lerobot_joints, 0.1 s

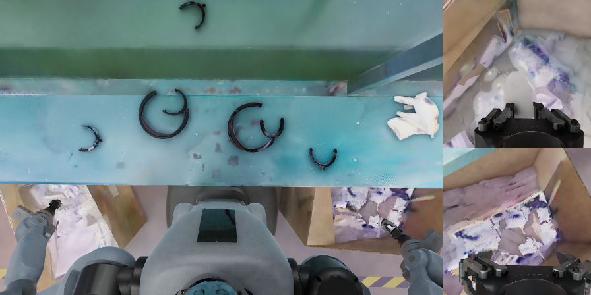R joints -155 47 70 104 83 -25 12, -47 -624 -55, 8 -23 -97, -58 -80 15, 102. L joints 109 -39 -34 -62 -98 18 -7, -12 684 -252, 9 22 -97, 82 -56 -5, 28. Camera 286 -14 1066, -4 1 -100, 0 -100 -1
{"right_j1.pos": -154.8, "right_j2.pos": 47.4, "right_j3.pos": 70.4, "right_j4.pos": 104.2, "right_j5.pos": 82.8, "right_j6.pos": -25.5, "right_j7.pos": 11.6, "right_grip.pos": 99, "left_j1.pos": 109.4, "left_j2.pos": -39.3, "left_j3.pos": -33.5, "left_j4.pos": -62.1, "left_j5.pos": -97.7, "left_j6.pos": 18.3, "left_j7.pos": -7.4, "left_grip.pos": 27}

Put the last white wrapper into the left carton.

{"right_j1.pos": -154.8, "right_j2.pos": 47.4, "right_j3.pos": 70.4, "right_j4.pos": 104.2, "right_j5.pos": 82.8, "right_j6.pos": -25.5, "right_j7.pos": 11.6, "right_grip.pos": 100, "left_j1.pos": 107.0, "left_j2.pos": -39.8, "left_j3.pos": -32.1, "left_j4.pos": -59.5, "left_j5.pos": -96.7, "left_j6.pos": 18.5, "left_j7.pos": -6.6, "left_grip.pos": 0}
